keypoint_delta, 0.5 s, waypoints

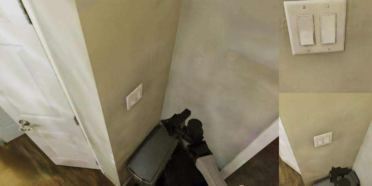R 115 893 506, -68 16 71, 72 3 69, 0. Camera 1188, 0 79 61, 100 0 0

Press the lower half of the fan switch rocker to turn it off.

R494503530486476487484476489
